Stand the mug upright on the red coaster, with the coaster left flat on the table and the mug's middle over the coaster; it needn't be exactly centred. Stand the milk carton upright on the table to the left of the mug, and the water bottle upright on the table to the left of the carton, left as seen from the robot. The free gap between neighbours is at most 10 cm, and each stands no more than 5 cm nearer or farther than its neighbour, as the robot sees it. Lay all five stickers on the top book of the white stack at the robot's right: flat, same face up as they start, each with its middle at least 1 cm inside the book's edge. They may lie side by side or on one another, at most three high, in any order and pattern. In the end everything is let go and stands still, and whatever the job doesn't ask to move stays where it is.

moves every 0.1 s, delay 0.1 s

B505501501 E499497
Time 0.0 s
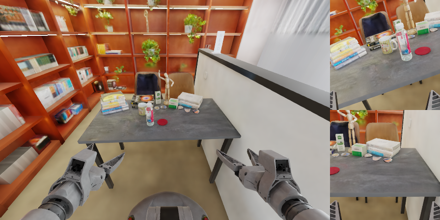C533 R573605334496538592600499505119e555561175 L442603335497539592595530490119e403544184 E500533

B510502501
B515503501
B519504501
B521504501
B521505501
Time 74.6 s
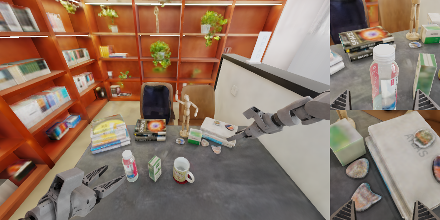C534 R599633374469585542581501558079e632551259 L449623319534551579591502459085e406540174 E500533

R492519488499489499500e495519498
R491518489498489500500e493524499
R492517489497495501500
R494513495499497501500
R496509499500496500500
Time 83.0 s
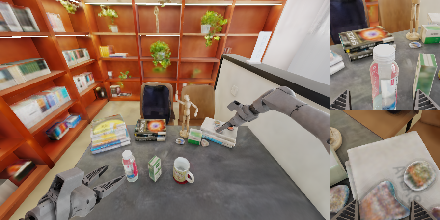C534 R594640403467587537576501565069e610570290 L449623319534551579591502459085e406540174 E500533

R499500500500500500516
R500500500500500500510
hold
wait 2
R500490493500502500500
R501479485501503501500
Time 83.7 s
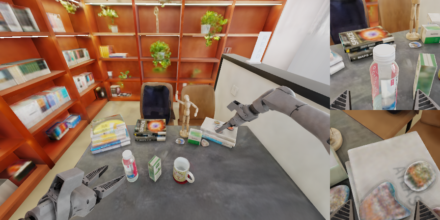C534 R594639403467586538576501565083e610570289 L449623319534551579591502459085e406540174 E500533

R492483477502505501500
R484494472502507501500
R473505468500508501500
R470510470500508501500
R463513474501507502500
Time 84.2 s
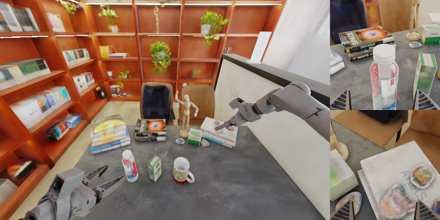C534 R588629395471583547584498555083e614574279 L449623319534551579591502459085e406540174 E500533

R461514477501507502500
R459514479501507503500
R465509483502508502500
R468508485503509501500
R465508484503509501500
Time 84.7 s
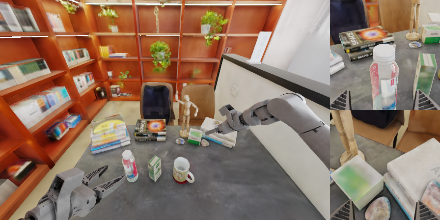C534 R572633387476580555591498542083e607585272 L449623319534551579591502459085e406540174 E500533

R462509484503509502500
R463509486502508503500e470526485
R462510488502508503500e471523484
R462511490503509503500
R461512491503509503500
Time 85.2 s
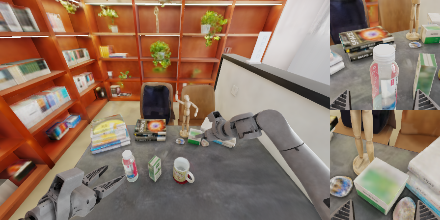C534 R554636381486576564597497525083e593597264 L449623319534551579591502459085e406540174 E500533

R462514492503508503500e477515481
R464514494503508503500e479512482
R469514497504509502500
R479509497502506502500
R481509497501505503500
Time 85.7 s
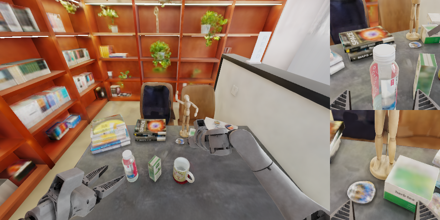C534 R538642379492572569599499512083e580604257 L449623319534551579591502459085e406540174 E500533

R482511499502506502500
R479513498501505502500e465508485
R488508498500503501500e468506488
R486509496499502502500
R489509497500503501500
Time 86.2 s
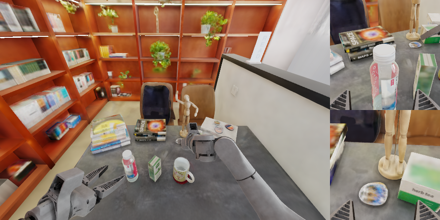C534 R532645379496570572600500505083e569606253 L449623319534551579591502459085e406540174 E500533

R488509498501503501500e477502488
R492507498e475502488
R490508495499501502500
R493507497499502501500
R494506499e481499492
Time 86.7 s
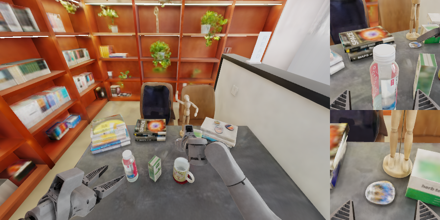C534 R528648379499568573600501501083e560607249 L449623319534551579591502459085e406540174 E500533

R494505499500502501500e479499490
R492507496
R495506496
R497504498e490499494
R498503498e491499494
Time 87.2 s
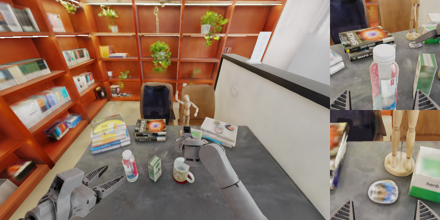C534 R526649380500568574600501499083e555607247 L449623319534551579591502459085e406540174 E500533

R498503496
R499502498
R500502498
R500502499
hold
hold
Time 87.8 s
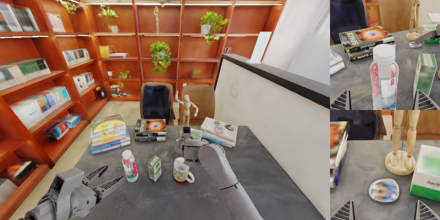C534 R526649379500568573600501499083e553606247 L449623319534551579591502459085e406540174 E500533

hold
R500509512500500500495
R500516521500500500495
R502512526501501500494
R500506520501500500494e491497511
R500504517501500499494e489497508
R499505514
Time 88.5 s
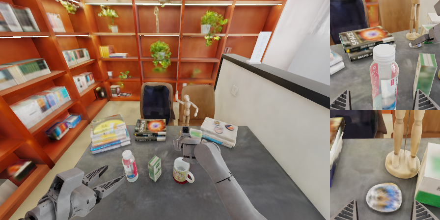C534 R526657387500569572600502499071e552606251 L449623319534551579591502459085e406540174 E500533

R500504514
R500501513
R500500511
R500500509
R500499508
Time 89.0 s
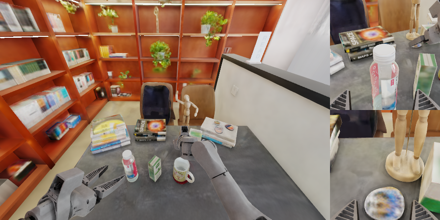C534 R526659391500569572600502499071e551605254 L449623319534551579591502459085e406540174 E500533

R500499508e495499502
R500499508e495499502
R499500507
R501499506
R501496505
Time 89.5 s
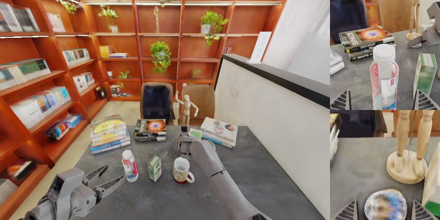C534 R526661393500569572600502499071e550605256 L449623319534551579591502459085e406540174 E500533

R501496504
R501496504
R501496504
R501496504
R500497502
hold
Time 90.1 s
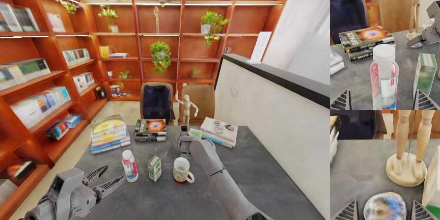C534 R526660394500569573600501499071e550605256 L449623319534551579591502459085e406540174 E500533

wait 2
R500500501501500500495
R500501501501500500495
R500503500500499500494
R501504499499499500494
R501503499500500500494
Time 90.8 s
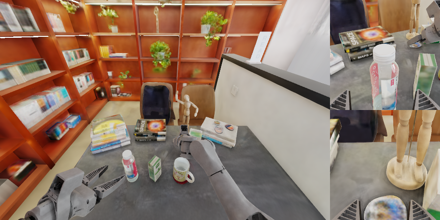C534 R526660395500568573600502499063e550605256 L449623319534551579591502459085e406540174 E500533

R500502499500500500494
R500502499500500500494
R500503498499500500494
R500503498499500500494
R500502499500500500494
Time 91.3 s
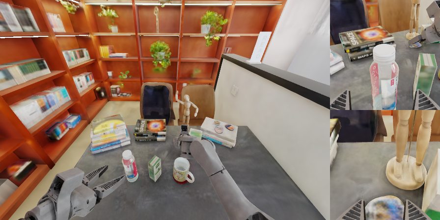C534 R526660395500568574600502499052e550605256 L449623319534551579591502459085e406540174 E500533

R500502499500500500495
R500502499500500500495
R500502498
R500502498
R500502498
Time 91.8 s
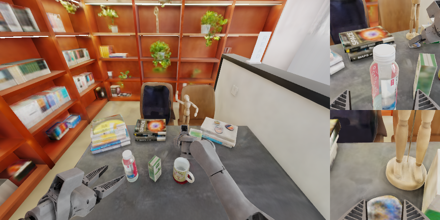C534 R526660395500567574600502499047e550605256 L449623319534551579591502459085e406540174 E500533

R500502499
R500502499
R500502499
R500502498
R500502498499500500522
R500502499499500500522
R499502499499500500513
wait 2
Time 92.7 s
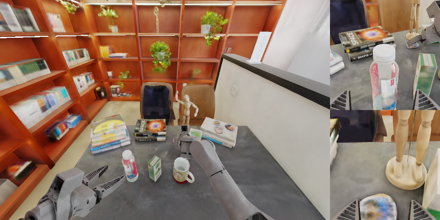C534 R526660395500568574600502499067e550605256 L449623319534551579591502459085e406540174 E500533

hold
hold
R500493490
R500485480
R500480475
R500480474
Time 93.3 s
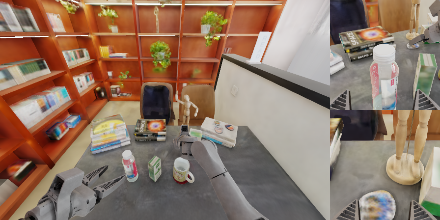C534 R526657390500568573600501499067e550605253 L449623319534551579591502459085e406540174 E500533

R500486479
R500492486
R501494491
R500494493e492499493
R500495495500500500500e491498494
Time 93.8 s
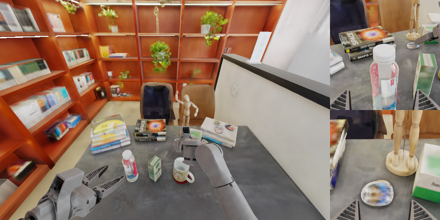C534 R526652381500569573600501499067e549606246 L449623319534551579591502459085e406540174 E500533

R500496495
R501495496
R502495497
R503495497
R503496499
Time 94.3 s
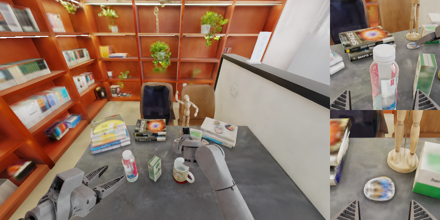C534 R525651379499569572600501500067e547605244 L449623319534551579591502459085e406540174 E500533

R502497500
R502497501
R502497502
R502497502
R502497502
R502497502
R502498501
R502499501
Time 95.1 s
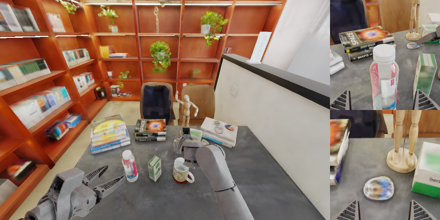C534 R525650378499569573600501500067e547605243 L449623319534551579591502459085e406540174 E500533

hold
hold
hold
R497506510500500500514
R494512520500500500514
R492512525501500500508
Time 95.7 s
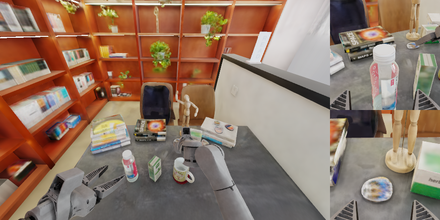C534 R526653381500569572600501499079e546605245 L449623319534551579591502459085e406540174 E500533

R491509523
R492508519
R494503512
R495502509
R496504510
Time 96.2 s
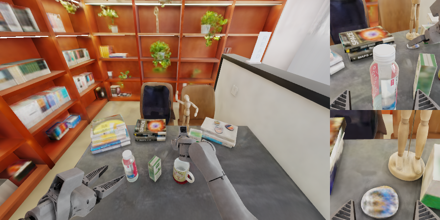C534 R524657388501568573600501498080e546605251 L449623319534551579591502459085e406540174 E500533

R496504510
R496502508
R497502507
R496502506
R497502506
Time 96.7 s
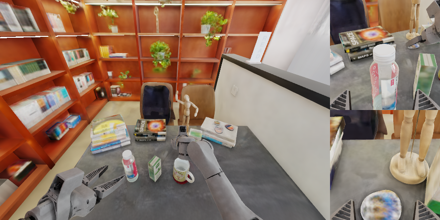C534 R524659392501568573600501498080e546604254 L449623319534551579591502459085e406540174 E500533

R497501506
R497501506
R497500504
R497499502
R497499501
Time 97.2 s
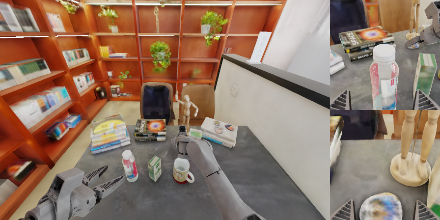C534 R524660393501568573600501498080e546604255 L449623319534551579591502459085e406540174 E500533

R497499501
R498499501
hold
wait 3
R499501500500500500495
R499502500500500500495
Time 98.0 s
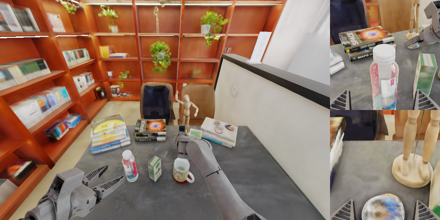C534 R523660394500568573600501499079e546604256 L449623319534551579591502459085e406540174 E500533

R499502500500500500494
R499503501500500500494
R499502501500500500495
R500500500500500500494
R500500500500500500494
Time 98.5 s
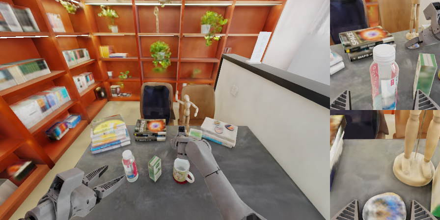C534 R523661394500568573600501499068e546604256 L449623319534551579591502459085e406540174 E500533

R500500500500500500494
R500500500500500500494
R500500500500500500494
R500500500500500500494
R500500500500500500494
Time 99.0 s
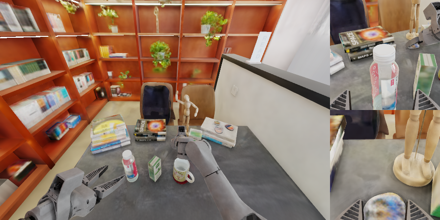C534 R523661394500568573600501499057e546604255 L449623319534551579591502459085e406540174 E500533

R500500500500500500495
R500487493500500500495
R501475487500500500507
R503472480
R505473477499499501500
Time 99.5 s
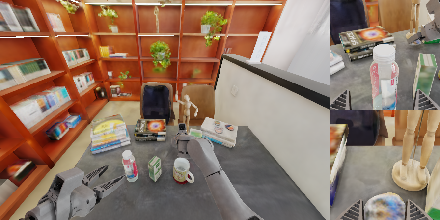C534 R523654392500567574600500499056e546604254 L449623319534551579591502459085e406540174 E500533

R507474477
R510475477499499500500
R517477484499498500500
R523479491
R528483502500498500500
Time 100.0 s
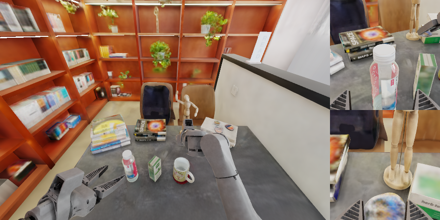C534 R529640383499568573600501501056e546605251 L449623319534551579591502459085e406540174 E500533

R529487509
R533488514
R532488515500498500500
R536490517e540499525
R539491519
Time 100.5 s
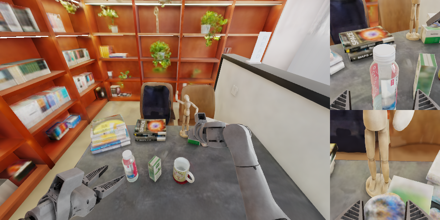C534 R545634389495568573600502505056e559605260 L449623319534551579591502459085e406540174 E500533

R535493520500499499500
R532495521
R533497523
R531498524501499500500e543488516
R530499526e547485515
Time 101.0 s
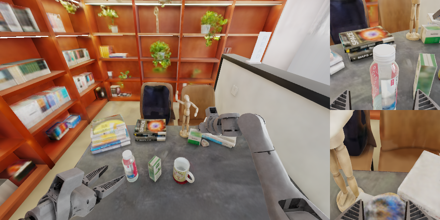C534 R559632399493568573600502507056e573602269 L449623319534551579591502459085e406540174 E500533

R534501526500499499500
R522499517
R518500515
R515503516e523488508
R518502517e525486508
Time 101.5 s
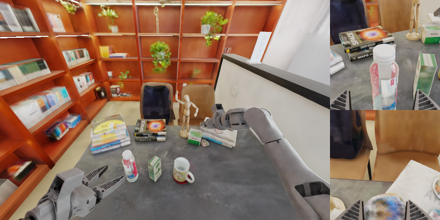C534 R568634407492569572600502509056e586597274 L449623319534551579591502459085e406540174 E500533

R517498512501500499500
R509503507
R505508504
R505509503
R504508503
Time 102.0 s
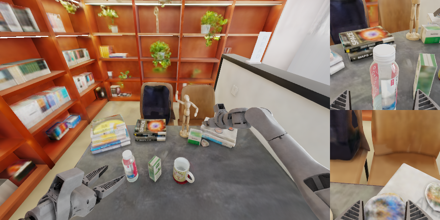C534 R573636412492568573600501509056e593593275 L449623319534551579591502459085e406540174 E500533

R503507502
R503506502
R502505502e507496500
R502505502e507496500
R505503503
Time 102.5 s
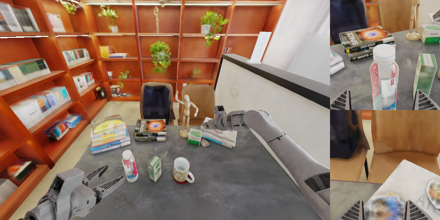C534 R574639412492568573600501510056e594593275 L449623319534551579591502459085e406540174 E500533

R503502502
hold
hold
hold
hold
R500500501500500500516
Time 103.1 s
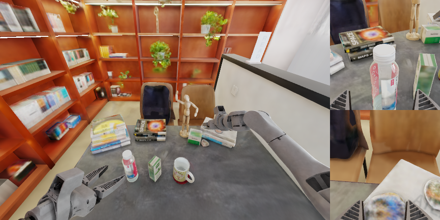C534 R575640413492568573600501509056e595592275 L449623319534551579591502459085e406540174 E500533

R500500500500500500516
R500500500500500500511
hold
hold
hold
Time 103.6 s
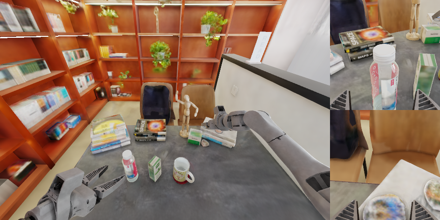C534 R575640413492568573600501509071e597591275 L449623319534551579591502459085e406540174 E500533

hold
R501492490499498500500
R501484480499496499500
R501488476496490497500
R500497477494485496500
R503497481494483496500
R505496484495483495500
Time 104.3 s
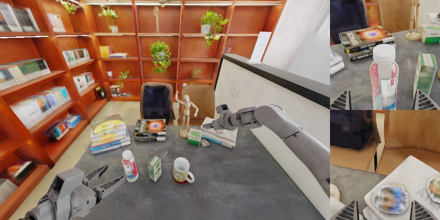C534 R573635403480573566596500529071e606585274 L449623319534551579591502459085e406540174 E500533

R507497486495484494500
R507497488495484495500e527465507
R506497490495484496500e523466508
R509494493496485495500
R505496493496484495500
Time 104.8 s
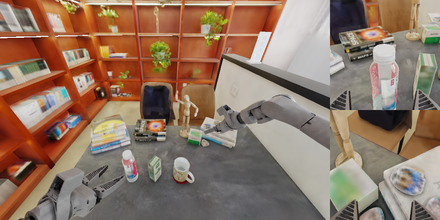C534 R573638395469581551584498554071e617572276 L449623319534551579591502459085e406540174 E500533

R502499493496484496500
R503500496496484497500
R503502497496484497500
R503501499497485497500
R502500501497487498500
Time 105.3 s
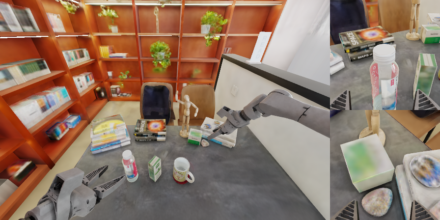C534 R575642390463587532564499577071e619565282 L449623319534551579591502459085e406540174 E500533

R501501502498489498500
R500500504499492499500
R500501502498493499500
R501502501498494499500
R500501503499494499500
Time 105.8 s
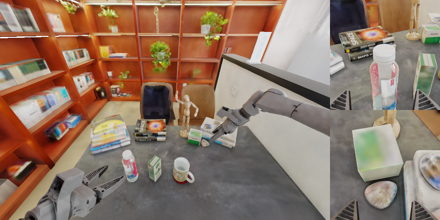C534 R576644389461590521549501587071e616563287 L449623319534551579591502459085e406540174 E500533

R501503502499494499500
R500502501499495499500
hold
R498499502
hold
